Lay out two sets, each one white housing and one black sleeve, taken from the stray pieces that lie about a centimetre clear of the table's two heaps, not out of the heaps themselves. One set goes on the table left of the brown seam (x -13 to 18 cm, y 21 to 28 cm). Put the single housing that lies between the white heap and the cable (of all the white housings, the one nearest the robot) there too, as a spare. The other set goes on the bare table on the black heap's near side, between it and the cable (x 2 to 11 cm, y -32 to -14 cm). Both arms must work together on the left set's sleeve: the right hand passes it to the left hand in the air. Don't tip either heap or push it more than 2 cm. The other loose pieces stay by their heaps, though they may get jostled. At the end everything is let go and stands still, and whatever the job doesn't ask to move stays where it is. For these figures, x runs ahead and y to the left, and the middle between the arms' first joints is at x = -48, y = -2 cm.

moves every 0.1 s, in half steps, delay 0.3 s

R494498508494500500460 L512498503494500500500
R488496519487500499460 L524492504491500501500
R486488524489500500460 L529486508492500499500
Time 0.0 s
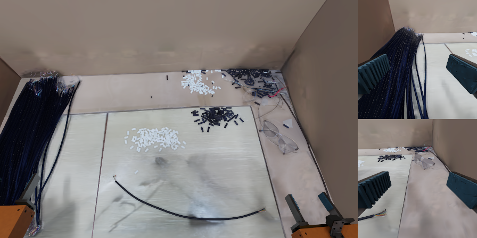C564 R596630257493537593600503506088e616611113 L405628268498537593600499503088e408622125

R489490521492500499463 L526488506492500499500
R489494521492502499475 L526490506494500500500
R486496523492502499488 L527494507494500500500
R486494524494500500500 L529494508494500500500
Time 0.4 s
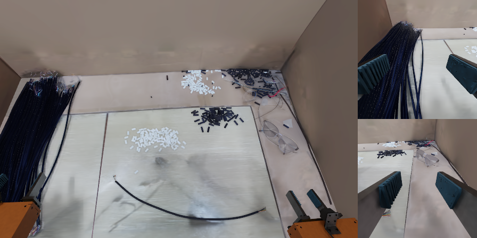C564 R593631260493547588600503506040e613615120 L410628269498546589600499503088e410623130

R486496524492500499500 L529494508494500500500
R486496523492500499500 L529492508496500500500
R488494519496500500500 L524492505497500501500
R490498520494500500500 L524496505496500500500
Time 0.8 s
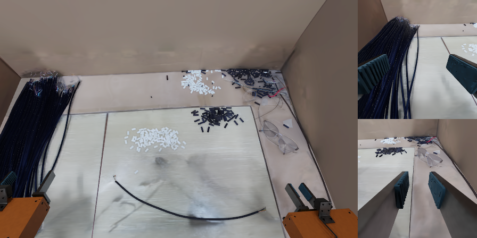C564 R591631264494552585600502505030e608619128 L415628270497551586600499504088e414625135

R486500523492500499500 L526498506494500500500e516502528
R484496524492500499500 L527494507494500500500e516502530
R484498524492500499500 L527494507494500500500
R486496524494500500500 L529494508494500498500
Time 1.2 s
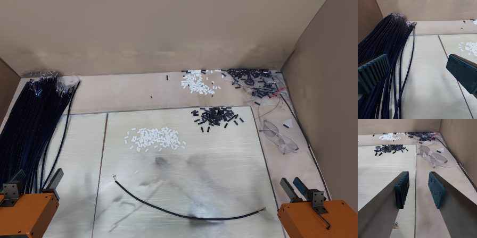C564 R588631268495558581600502505029e603623138 L421628271497556583600500503088e419625142

R488498519494500500500 L524496505496500498500
R488498519494500500500 L523496507496500500500
R486498523493500501500 L526498506494500500500
R486498523491500501500 L529496508494500500500
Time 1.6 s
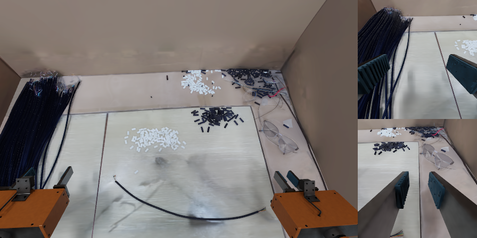C564 R585631272495563578600502505029e599624147 L426629272497560580600499504088e423626147

R485498522492500499500 L527496507494500500500
R484498524492500499500 L529494508494500498500
R488498519494500500500 L524496505496500500500
R487496521494500500500 L523496507496500500500
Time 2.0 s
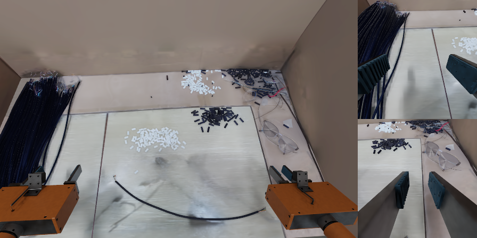C564 R582632275495568573600502505029e595625157 L431630274497565576600500504088e428625153

R485500520492500499500 L526498506494500500500
R484498524494500500500 L527496507494500500500
R485500522491500501500 L529496508494500500500
R485500522491500501500 L529496508494500498500
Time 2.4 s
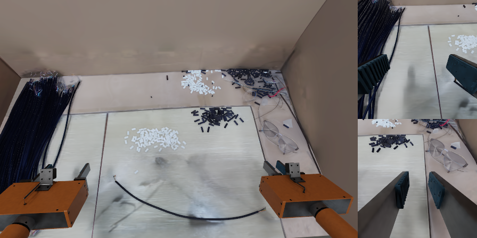C564 R579632279496573569600501505029e592625166 L436630275497570572600500504088e433624158

R485498520494500500500 L523496507496500498500
R486498518494500500500 L521496507496500500500
R485500520492500499500 L526498506494500500500
R485500522492500499500 L529498508494500500500
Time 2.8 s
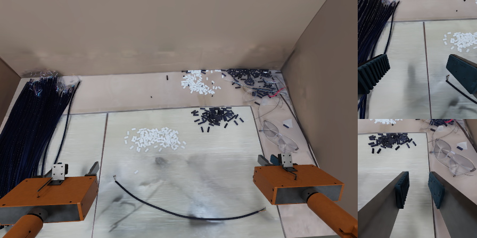C564 R575633284496577564600501505029e588623176 L442631276497574567600500504088e438623164

R484498524491500501500 L527496507494500500500
R485498522491500501500 L527496507494500498500
R486498518494500500500 L523496507496500498500
R486500518494500500500 L523498507494500500500
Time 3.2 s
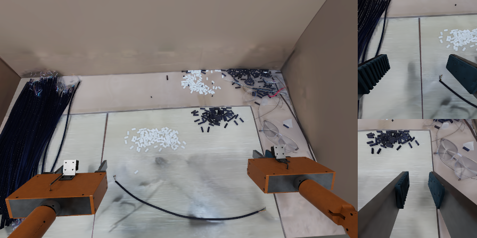C564 R572634288497582558600501505029e585621183 L448632277497578562600501504088e443621168

R485500520491500501500 L527498507494500500500e504492528
R483498521491500501500 L529496508494500498500e497494527
R482498523492500499500 L527498507494500500500
R482500523492498499500 L527496509494500500500
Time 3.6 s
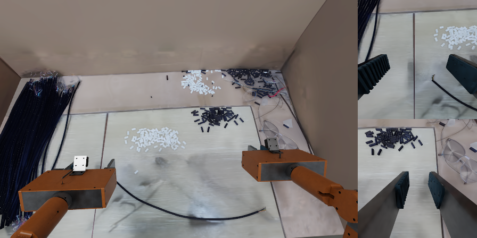C564 R570634291497584553600500505029e582619190 L453633278498581558600500504088e446619173

R486498518493498501500 L523496507
R489498517493500501500 L525496508496500500500e496494524
R485500520492500499500 L526498506494498500500e494492530
R483500519492500499500 L524494510496500500500
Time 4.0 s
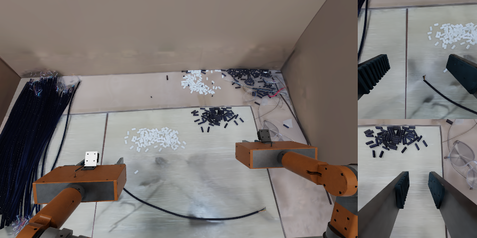C564 R566635296497588547600500505029e579615199 L458633280498585553600500504088e447617179

R487498516494500500500 L524498505496500500500
R488498514496500500500 L523496507496500498500
R488500514496500500500 L519498506496500498500e493494523
R490500513494500500500 L517496505496500498500e486496523
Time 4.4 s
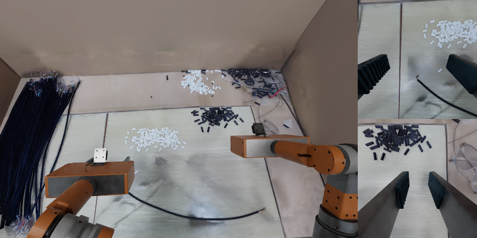C564 R564635299498591542600500505029e577612204 L462634280497588548600501505088e447615183

R494498510 L511496505
R492496510497500501500 L513496505500500500500
R492498508496500500500 L514496503498500499500
R492498508496500500500 L514496503498500499500e491496518
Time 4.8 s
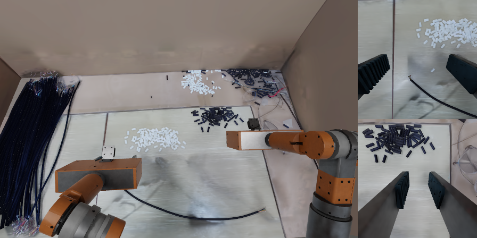C564 R562636301499592539600500504029e576609208 L466634281498589545600500505088e447613188

R492500508496500500500 L514496503498500499500e485496520
R492500508 L508496506
R494498508496498500500 L511496505498500499500
R495498507 L512496503
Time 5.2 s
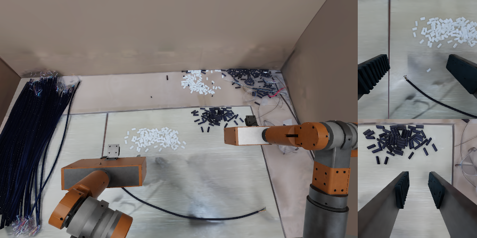C564 R560636303499594535600499504029e575607211 L469635282498591542600500505088e447612191

R494496508497500501500 L511496505498500499500
R493498506 L512498503e489496515
R493498506496500500500 L512496503e485498515
R493500506 L507496503500502500500
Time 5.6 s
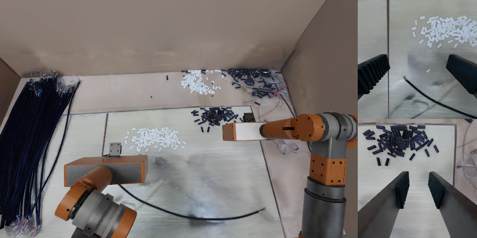C564 R559636304499594533600500505029e574605214 L470636282497592540600501505088e447611193

R494496508 L511496505498502499500
R494498508496500500500 L513496505498500499500
R495500507 L512496503
R496496505 L508496501e494498508
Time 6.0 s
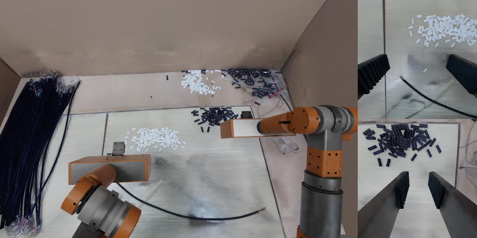C564 R558636305499595531600500505029e574604216 L472636282497592538600501505088e445610195

R497498501 L504496502e491500507
L503494503
L504494502
L504496502
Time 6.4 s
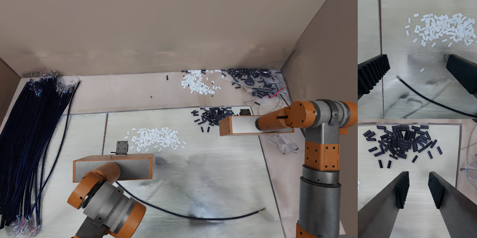C564 R557636306499596529600500505029e573602218 L474636283498593537600500505088e446609197

hold
hold
R502502505494492498489 L504502495493514501460
R506504511491484496489 L506506492488528504460
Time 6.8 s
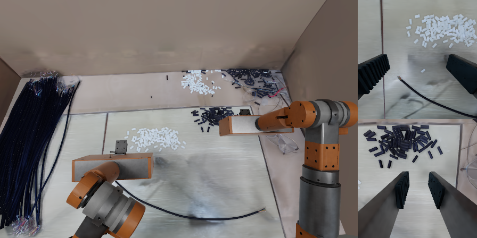C564 R557636306499596529600500505029e573602218 L473635283497593537600501505088e445609197

R512504518491482496495 L505506493487530505460
R513508521490482498500 L504510491487530505460
R513508521490484498500 L506510492487530505466
R513508521489484495500 L506512490487530505478
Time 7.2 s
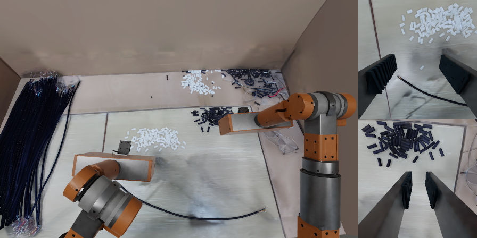C564 R558638308498597523599498514020e575598222 L475636281501595530599502488053e444608200

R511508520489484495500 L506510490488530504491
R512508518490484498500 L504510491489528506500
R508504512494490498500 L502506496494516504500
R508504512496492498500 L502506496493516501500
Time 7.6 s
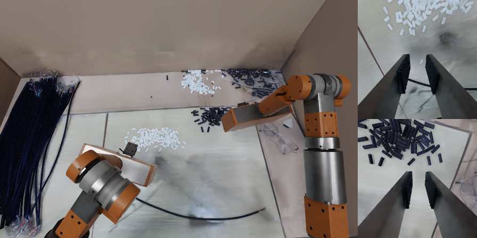C564 R561640312498599514596498527019e578593229 L477639278504598519593503464022e441606205

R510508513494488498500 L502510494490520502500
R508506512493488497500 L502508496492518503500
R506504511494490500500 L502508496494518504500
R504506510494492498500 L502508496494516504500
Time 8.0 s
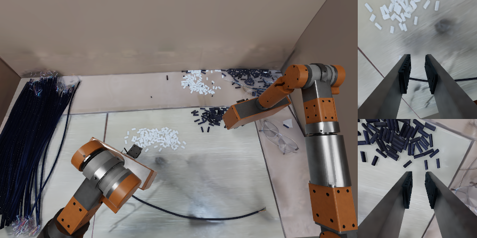C564 R562642315498600509593498536019e580587234 L477641277504599512587503451021e440604208

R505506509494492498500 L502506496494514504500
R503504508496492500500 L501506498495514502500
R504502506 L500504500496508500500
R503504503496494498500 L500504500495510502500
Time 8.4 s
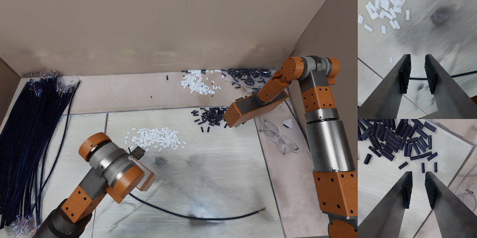C564 R563643317499600504590499543019e581582238 L478643276502600507580502440021e439602211

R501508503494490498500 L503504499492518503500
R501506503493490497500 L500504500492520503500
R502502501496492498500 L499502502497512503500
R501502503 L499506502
